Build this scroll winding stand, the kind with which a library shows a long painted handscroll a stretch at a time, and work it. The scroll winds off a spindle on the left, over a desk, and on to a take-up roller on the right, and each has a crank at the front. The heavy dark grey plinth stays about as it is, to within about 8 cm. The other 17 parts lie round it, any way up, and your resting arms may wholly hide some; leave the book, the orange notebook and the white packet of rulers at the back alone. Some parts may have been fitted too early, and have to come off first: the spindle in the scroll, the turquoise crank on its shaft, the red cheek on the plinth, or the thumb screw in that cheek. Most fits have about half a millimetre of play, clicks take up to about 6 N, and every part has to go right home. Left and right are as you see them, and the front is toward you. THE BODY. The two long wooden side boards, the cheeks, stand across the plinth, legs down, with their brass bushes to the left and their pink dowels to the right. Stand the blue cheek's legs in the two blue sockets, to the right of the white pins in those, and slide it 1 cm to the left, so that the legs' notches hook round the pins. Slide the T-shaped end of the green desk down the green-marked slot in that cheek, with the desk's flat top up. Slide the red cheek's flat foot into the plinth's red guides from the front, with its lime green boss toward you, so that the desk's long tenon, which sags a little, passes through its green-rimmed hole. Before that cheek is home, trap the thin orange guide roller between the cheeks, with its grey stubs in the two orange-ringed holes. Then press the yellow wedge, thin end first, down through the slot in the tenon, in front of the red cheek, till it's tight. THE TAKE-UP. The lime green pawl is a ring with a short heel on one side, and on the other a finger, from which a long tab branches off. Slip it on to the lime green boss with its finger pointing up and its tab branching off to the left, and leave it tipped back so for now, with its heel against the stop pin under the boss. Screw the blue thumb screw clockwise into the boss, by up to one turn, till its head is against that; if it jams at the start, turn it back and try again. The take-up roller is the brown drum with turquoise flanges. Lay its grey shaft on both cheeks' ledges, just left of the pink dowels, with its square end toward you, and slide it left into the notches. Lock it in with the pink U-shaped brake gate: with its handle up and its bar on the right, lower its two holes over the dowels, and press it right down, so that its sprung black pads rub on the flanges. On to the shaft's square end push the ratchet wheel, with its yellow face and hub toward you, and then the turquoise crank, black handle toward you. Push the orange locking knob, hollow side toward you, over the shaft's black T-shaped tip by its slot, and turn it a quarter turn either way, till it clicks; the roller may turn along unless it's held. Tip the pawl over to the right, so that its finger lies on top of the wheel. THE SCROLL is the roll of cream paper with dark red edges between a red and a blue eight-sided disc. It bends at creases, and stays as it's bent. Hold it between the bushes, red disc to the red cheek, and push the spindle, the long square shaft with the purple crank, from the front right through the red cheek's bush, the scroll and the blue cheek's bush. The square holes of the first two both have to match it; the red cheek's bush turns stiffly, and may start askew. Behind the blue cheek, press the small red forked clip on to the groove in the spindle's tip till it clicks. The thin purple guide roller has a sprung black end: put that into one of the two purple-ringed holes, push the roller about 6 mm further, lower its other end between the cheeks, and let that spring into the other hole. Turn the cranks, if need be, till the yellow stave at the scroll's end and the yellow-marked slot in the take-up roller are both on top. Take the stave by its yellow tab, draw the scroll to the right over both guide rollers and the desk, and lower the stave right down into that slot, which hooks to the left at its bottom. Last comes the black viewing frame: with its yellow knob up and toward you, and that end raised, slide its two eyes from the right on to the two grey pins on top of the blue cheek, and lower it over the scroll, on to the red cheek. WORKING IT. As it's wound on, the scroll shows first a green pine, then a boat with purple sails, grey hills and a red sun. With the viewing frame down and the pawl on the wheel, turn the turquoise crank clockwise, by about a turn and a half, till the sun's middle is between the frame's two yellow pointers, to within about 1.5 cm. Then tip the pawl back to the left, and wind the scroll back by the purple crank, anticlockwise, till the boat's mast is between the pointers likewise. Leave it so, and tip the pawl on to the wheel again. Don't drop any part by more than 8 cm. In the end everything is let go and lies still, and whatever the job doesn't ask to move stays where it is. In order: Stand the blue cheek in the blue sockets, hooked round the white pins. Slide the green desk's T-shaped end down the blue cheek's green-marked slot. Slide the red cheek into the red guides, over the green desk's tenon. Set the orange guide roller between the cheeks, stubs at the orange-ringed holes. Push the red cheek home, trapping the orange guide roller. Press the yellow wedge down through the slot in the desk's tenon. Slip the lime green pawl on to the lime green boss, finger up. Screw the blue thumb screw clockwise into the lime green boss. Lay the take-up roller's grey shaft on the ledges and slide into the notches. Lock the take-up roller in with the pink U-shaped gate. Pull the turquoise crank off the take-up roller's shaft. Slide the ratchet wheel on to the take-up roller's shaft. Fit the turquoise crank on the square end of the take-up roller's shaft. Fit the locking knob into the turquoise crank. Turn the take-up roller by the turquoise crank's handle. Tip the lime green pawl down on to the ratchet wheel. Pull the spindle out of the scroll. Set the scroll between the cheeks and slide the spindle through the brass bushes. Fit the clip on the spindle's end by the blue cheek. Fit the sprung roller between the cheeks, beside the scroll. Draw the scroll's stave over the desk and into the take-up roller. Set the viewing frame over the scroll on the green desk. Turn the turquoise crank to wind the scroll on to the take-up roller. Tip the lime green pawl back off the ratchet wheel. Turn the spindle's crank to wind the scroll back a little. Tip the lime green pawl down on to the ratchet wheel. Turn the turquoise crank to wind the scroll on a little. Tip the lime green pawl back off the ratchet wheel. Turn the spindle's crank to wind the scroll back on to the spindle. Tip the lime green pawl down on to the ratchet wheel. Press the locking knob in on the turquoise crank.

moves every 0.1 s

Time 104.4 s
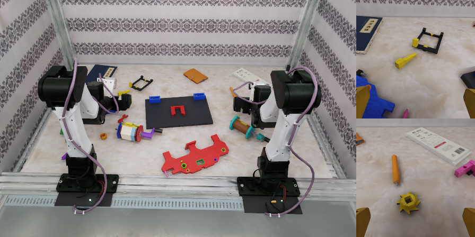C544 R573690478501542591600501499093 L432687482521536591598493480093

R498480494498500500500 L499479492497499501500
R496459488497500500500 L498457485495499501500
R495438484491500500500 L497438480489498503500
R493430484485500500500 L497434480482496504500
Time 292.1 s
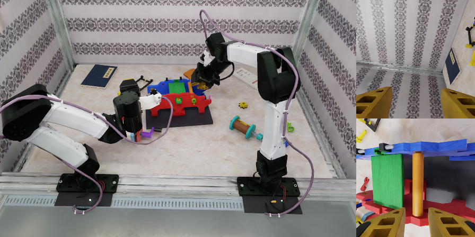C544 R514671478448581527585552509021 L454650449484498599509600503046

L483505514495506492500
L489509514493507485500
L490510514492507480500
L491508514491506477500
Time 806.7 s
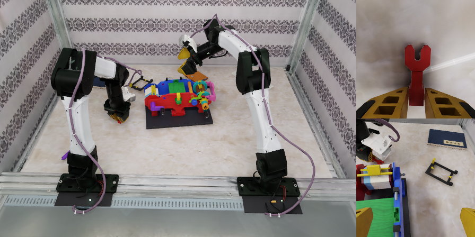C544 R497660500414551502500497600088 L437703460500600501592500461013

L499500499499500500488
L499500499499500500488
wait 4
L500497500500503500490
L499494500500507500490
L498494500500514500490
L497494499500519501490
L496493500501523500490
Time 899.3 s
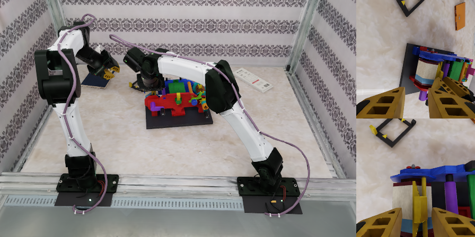C544 R471673478495579561599497512028 L436658479552578534574438527020

R502501503
R502501502
R501499501
hold
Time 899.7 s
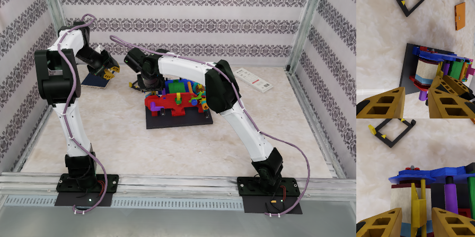C544 R471674479495579561599496513028 L436658479552578534574439527020

hold
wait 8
R501498500499500500493
R502498500499500500493
R502498500499500500488
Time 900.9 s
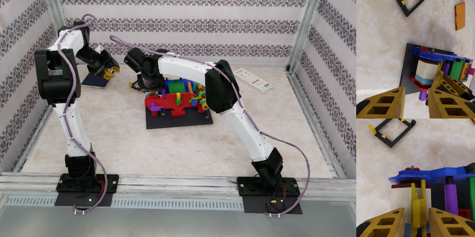C544 R471674479495579562599496513020 L436658479552578534574439527020

R502498500499500500491
R502498500499500500495
R502498500
R502498500
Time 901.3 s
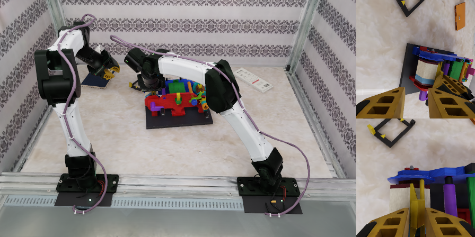C544 R472674479496579561599495513013 L436658479552578534574439527020

R501498500
R500497499500500501487
R499497499500499501487
R499498499500499501491
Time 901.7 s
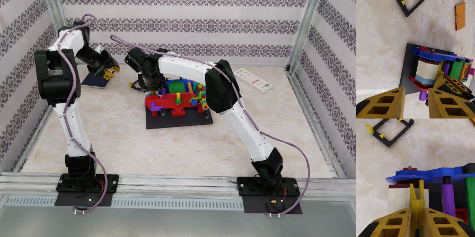C544 R472674479496579561599495513010 L436658479552578534574439527020

R499498499500499501491
R499498499500500501491
R499498499
R499498499
R499498499
R499498499
R499498499
R499498499
R499498500
R499498499
R499498499
R499498500
hold
hold
R499498499
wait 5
R500499501500500500514
R500499501500500500510
R500499501500500500508
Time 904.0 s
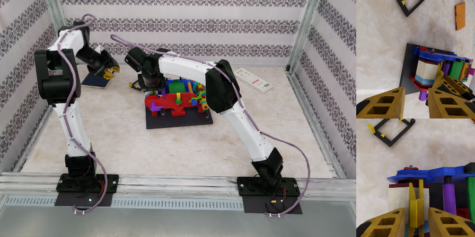C544 R472674479495579561599496513020 L436658479552578534574439527020

R500499501
hold
hold
R503500500
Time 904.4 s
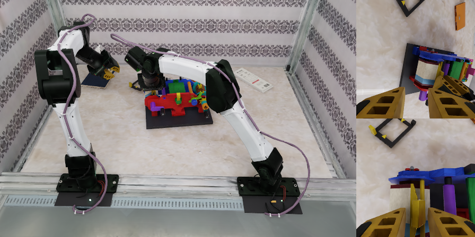C544 R472673479495579561599497513020 L436658479552578534574439527020

R505501500
R506501500
R507502500
R507505500
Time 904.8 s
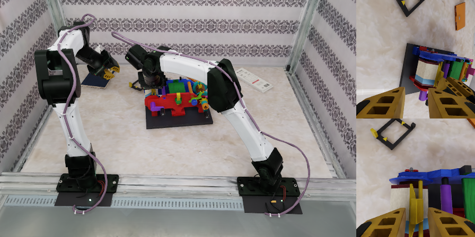C544 R472671479494579561599498513020 L436658479552578534574439527020

R505508501
R504510502
R504510501
R503510501
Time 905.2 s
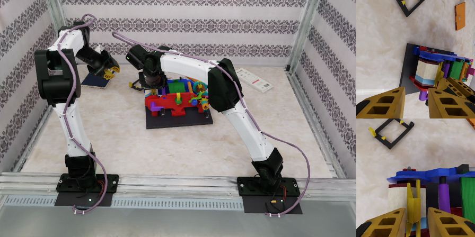C544 R473672479495579561599497513020 L436658479552578534574439527020

R502508502499500499491
R501504502500500499491
R501504502500500499495
R501504501
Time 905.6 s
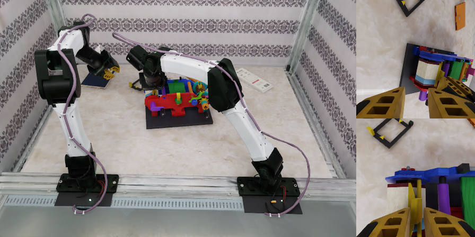C544 R473672479495579561599497513012 L436658479552578534574439527020

R501504501
R501504501
R501504500500500499489
R501503500500500499489
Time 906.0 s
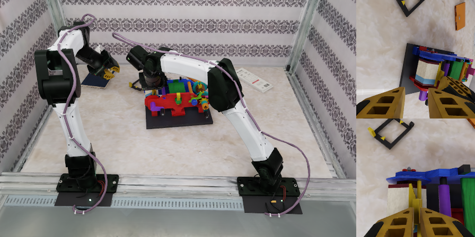C544 R473672479494579561599497513002 L436658479552578534574439527020

R502504500
R501504499
R501504499
R501503499
R500503499
R500503499
R500503499
R500503499
R500503499
R500503499
R500503499
R500503499
R500503499
R501503499
R501503499
R501503499
R501503499
R501503499
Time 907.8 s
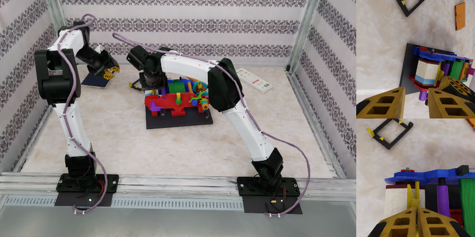C544 R473672480495579562599497513000 L436658479552578534574439527020

R501503500
R500502499
R500502499
R500502499
R500502500
R500502499
R500502499
R500502499
R500500500499500500514
R500498499500500500514
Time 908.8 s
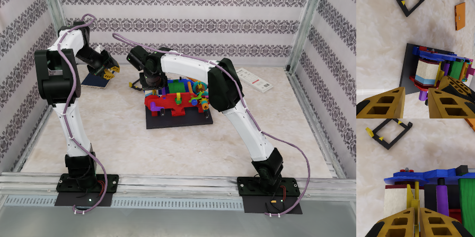C544 R474672480495579562599496513008 L436658479552578534574439527020

R499498500501500497523
R498499500502500495513
R498498502502500492507
R497497502503500490500
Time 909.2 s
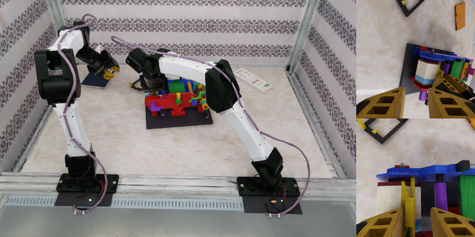C544 R474675480500580560599490512026 L436658479552578534574439527020

R496490502505500494500
R499492501505500496500
R500492501504500498500
R499494502504500498500
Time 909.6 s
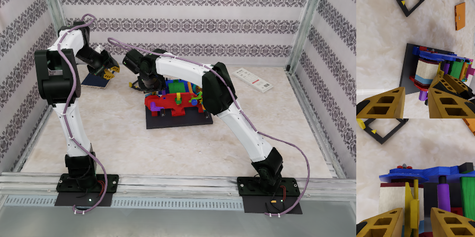C544 R473675480503579561598487512026 L436658479552578534574439527020

R499494502504500499500
R499493502504500499500
R499493502504499499500
R499494501503499499500
R499494501
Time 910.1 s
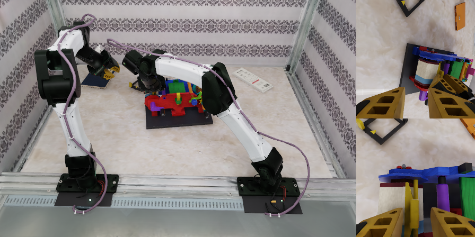C544 R474675480504578562598485512026 L436658479552578534574439527020

R500494501
R500494501
R499494501
R500495501
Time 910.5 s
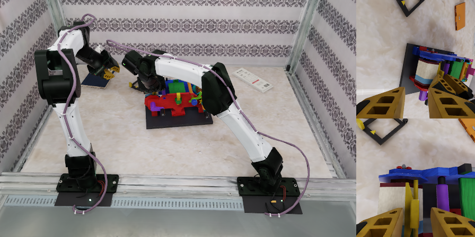C544 R474675480504578563598484513026 L436658479552578534574439527020

R500495501
R500495501
R500495501
R500495501
R500495501
R499495501
R499495501
R499495501
R499495500
R499495500
R499496500
R499496501
R499496500
R499496500
R499496500
R499496501
R499497501501501501475
R499498501501500501475
R499499500500500501490
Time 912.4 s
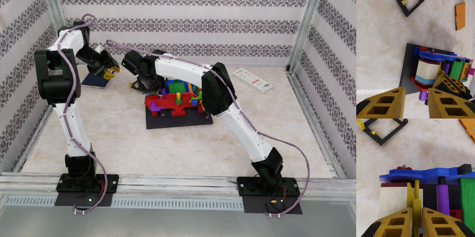C544 R473675480504578563598484513007 L436658479552578534574439527020

R499499501500500501495
R499499500500501501494
R499499500501500501495
hold
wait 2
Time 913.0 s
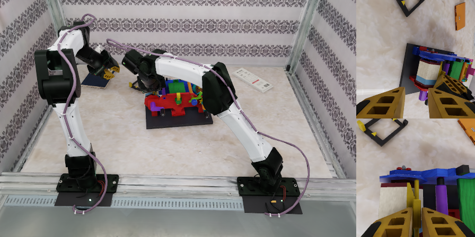C544 R474674480504577563598485513007 L436658479552578534574439527020

R499502501
R499503501
R499503501
R499502501
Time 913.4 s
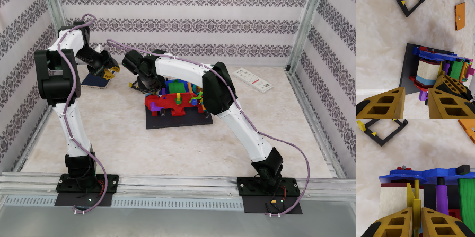C544 R473674480504577563598485513007 L436658479552578534574439527020

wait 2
R503496500499500500494
R507491499
R509489499498499500494
R510488498
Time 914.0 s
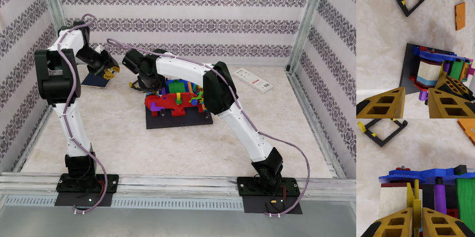C544 R474673479503577563598486513007 L436658479552578534574439527020

R501484503500497504494
R493481509503496507494
R499484508503496506494
R509485508502496505494
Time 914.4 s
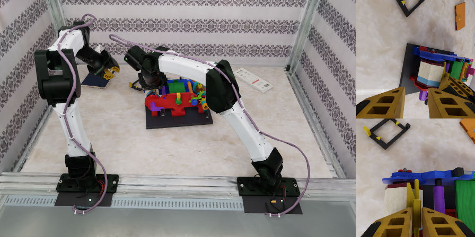C544 R474671480499578563599490514007 L436658479552578534574439527020

R516484508503496504494
R518483509503496503494
R519486508503496502494
R519489508503496502494
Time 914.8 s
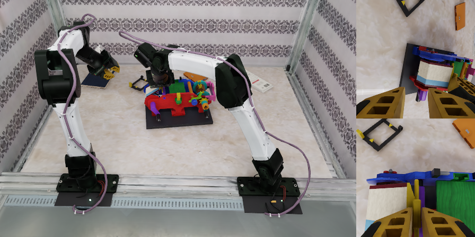C544 R481669480496578563599493514007 L436658479552578534574439527020

R521491508502496501494
R522492507502496500494
R522492507502496500494
R523494507502496499494
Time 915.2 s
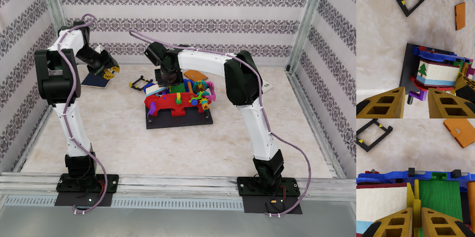C544 R489669481495577563599495514007 L436658479552578534574439527020

R523494506502495499494
R523494506502495499494
R523494506502495499494
R522494505501495499494
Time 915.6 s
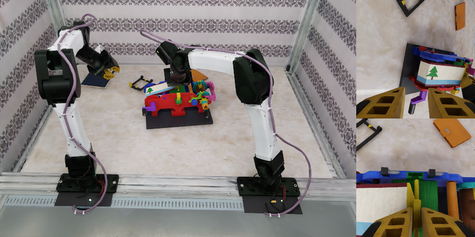C544 R497669482495577564599496514007 L436658479552578534574439527020

R522495505501495499495
R522495505501495499494
R522496505501495499495
R521497505501494499495
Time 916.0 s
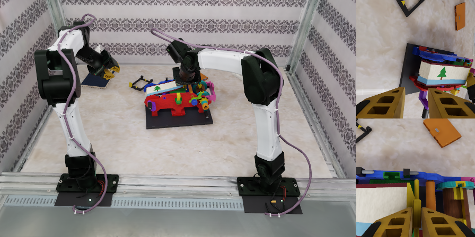C544 R505668483494577564599496514007 L436658479552578534574439527020

R521497504501494499495
R522497504501495499495
R522497503500495499495
R520497503500495498495
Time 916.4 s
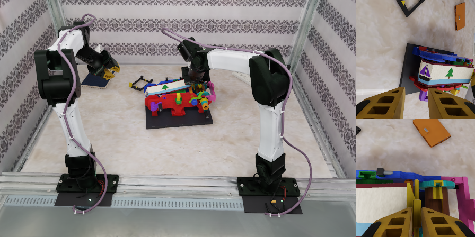C544 R514668484494577564599497513007 L436658479552578534574439527020

R515498503500495498495
R512499503500495498495
R510500502500495498495
R508500502500495499495
